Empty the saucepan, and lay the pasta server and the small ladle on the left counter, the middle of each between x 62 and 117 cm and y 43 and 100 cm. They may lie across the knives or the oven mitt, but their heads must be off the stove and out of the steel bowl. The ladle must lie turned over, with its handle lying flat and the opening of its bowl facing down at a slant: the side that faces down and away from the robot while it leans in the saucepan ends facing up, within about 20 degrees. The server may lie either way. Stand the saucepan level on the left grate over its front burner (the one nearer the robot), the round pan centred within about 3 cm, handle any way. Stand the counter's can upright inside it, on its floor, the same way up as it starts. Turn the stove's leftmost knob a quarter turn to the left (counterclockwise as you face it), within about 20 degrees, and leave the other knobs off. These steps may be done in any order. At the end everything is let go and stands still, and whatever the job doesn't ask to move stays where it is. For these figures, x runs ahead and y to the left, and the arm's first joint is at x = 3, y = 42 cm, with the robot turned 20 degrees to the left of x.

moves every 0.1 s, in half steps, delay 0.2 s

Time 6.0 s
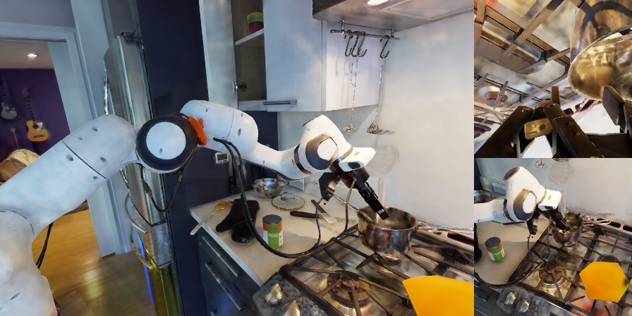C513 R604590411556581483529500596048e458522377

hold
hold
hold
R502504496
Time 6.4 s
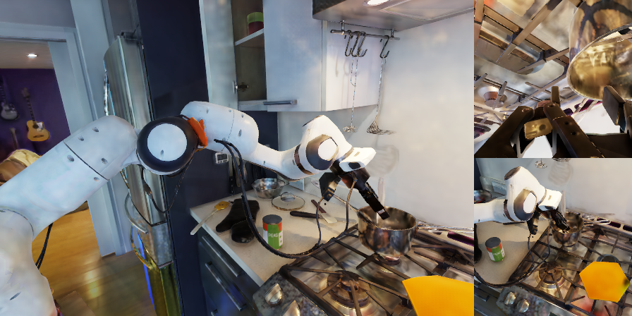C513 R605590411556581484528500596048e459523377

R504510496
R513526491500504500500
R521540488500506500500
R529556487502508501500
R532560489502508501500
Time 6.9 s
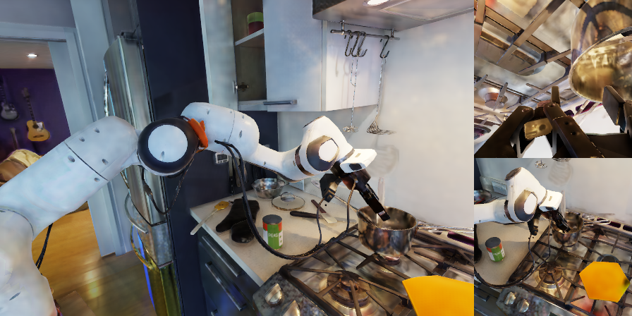C513 R605592410555582483529500596048e459524376

R528548494501506498500
R525542499
R521534503
R516528503
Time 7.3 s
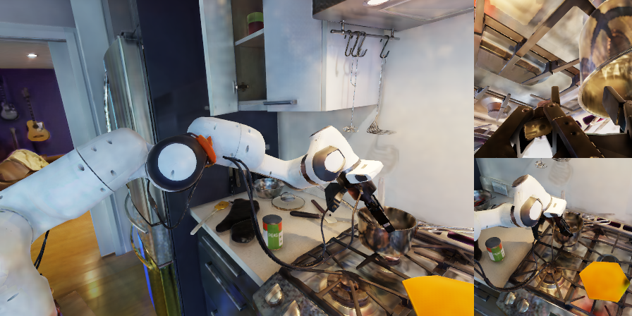C513 R608600408553583482531501595048e463533375

R513520504
R510516503
R510514503
R508516502
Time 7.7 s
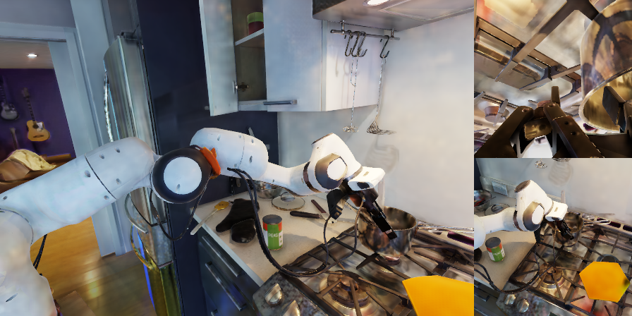C513 R609605407553582481531501595048e464539374

R508516502
R508514502
R508512502
R505506503
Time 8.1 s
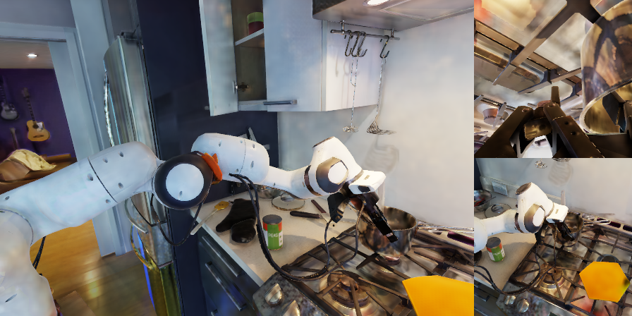C513 R610608407554582481531501595048e465542374

R505502503
R504500502
R503498504
R503498504
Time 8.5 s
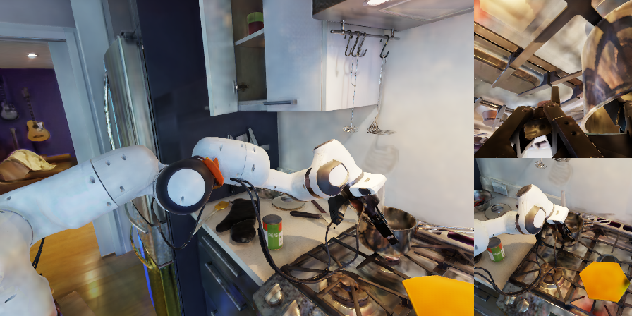C513 R611609407554582481531501595048e465545373

R503498504
hold
R502500501501504498460
R501500498500502500460
R501500498500502500460
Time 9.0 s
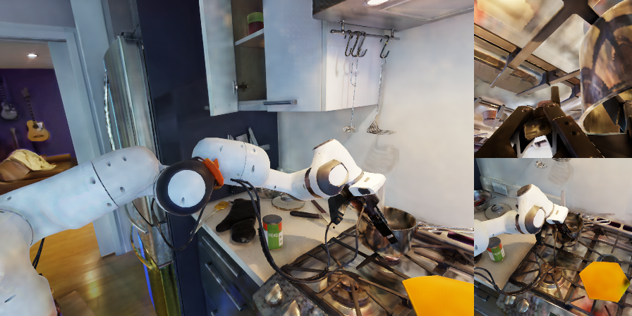C513 R611609408554582482532500595046e465545373

R502498496500500500465
R501498498500500500474
R501500498500500500484
R500500500500500500492
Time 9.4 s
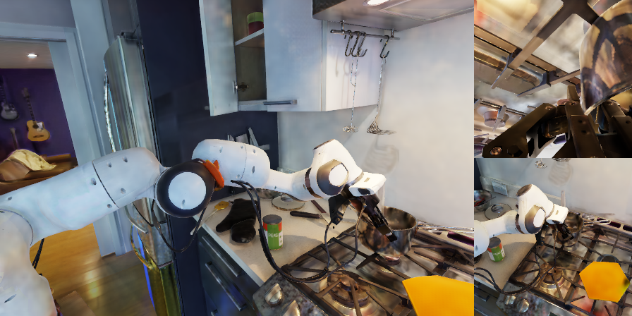C513 R611609408554582481533500594011e465546373

R500500500498500499492
R500500500498500499492
hold
hold
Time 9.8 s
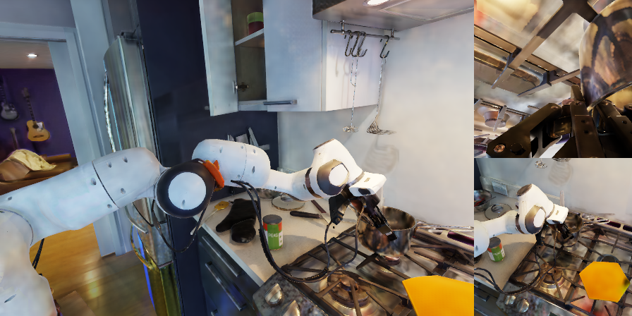C513 R611609408554582482533500594007e465546373

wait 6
R500496500503498499492
R498490499
R498476499513496497492
R496462498520494496492
R488450492524488496492
R480438486527482500493
R471434477523470503493
R469430473521460503493
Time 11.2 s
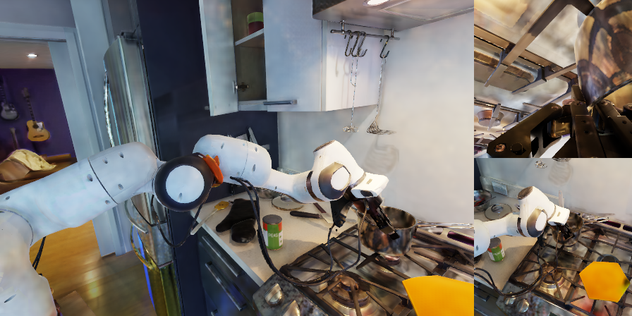C513 R613608407557581487530493595007e465541372

R463430471516452503493
R460430473513448502493
R454428480512446499493
R451428487511444496493
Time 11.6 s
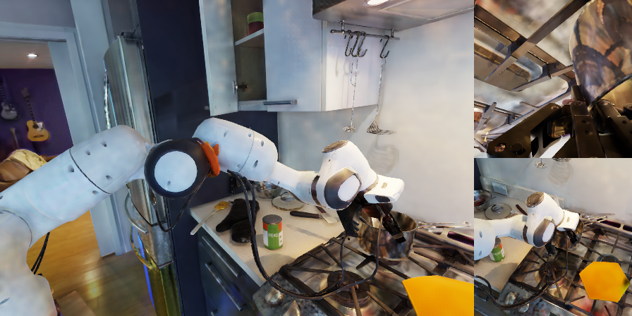C513 R612606400556583501515489598007e466529365

R443428494511444496493
R438430499509444495493
R435430501510444494493
R432430502508444493493
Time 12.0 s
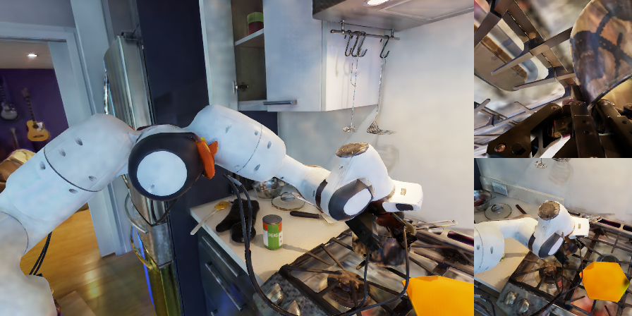C513 R609605393551584516490487599007e466521354

R431432504508444493493
R431434504506446492493
R427438508505448494493
R425440512504450493493
